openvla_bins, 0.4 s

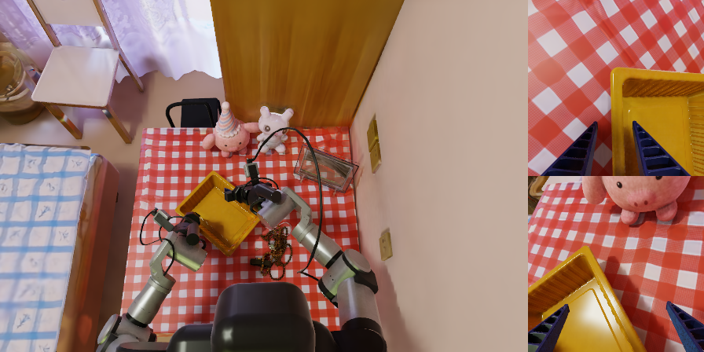R -87 35 1326, -48 -26 84, 87 -19 45, 103. L -268 156 1312, -18 -21 96, 60 -80 -6, 39. Camera 1334, -1 -38 -93

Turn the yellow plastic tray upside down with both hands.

128 128 128 128 128 128 255 127 129 131 128 127 128 0
